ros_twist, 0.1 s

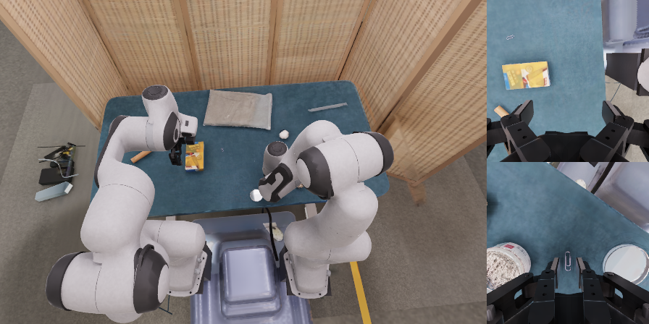R 316 -113 27, 0 -1 -100, -63 78 0, 21. L 324 241 302, -3 -1 -100, -100 2 3, 85. Camera -178 -7 1217, 45 2 -89, 2 -100 -1

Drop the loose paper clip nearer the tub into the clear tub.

right_twist: {linear: {x: -0.003, y: 0.000, z: -0.018}, angular: {x: 0.00, y: 0.00, z: 0.00}}
right_gripper: {position: 0.016}
left_twist: {linear: {x: 0.000, y: 0.000, z: 0.000}, angular: {x: 0.00, y: 0.00, z: 0.00}}
left_gripper: {position: 0.085}
